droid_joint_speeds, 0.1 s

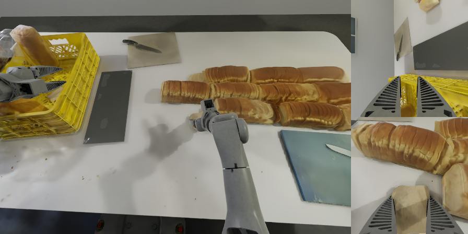R joints -32 -33 -8 -89 18 -66 20, 641 -330 20, 55 14 -82, 25 -97 0, 85. L joints 23 67 34 -125 21 39 -41, 683 260 274, 82 -12 -56, -56 2 -83, 42. Camera 235 -243 715, 52 5 -86, 4 -100 -3

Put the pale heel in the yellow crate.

[0.02, -0.13, -0.10, 0.01, 0.35, 0.04, -0.22, 0.30, 0.31, -0.16, 0.29, -0.31, 0.44, 0.02, 0.51, 0.63]
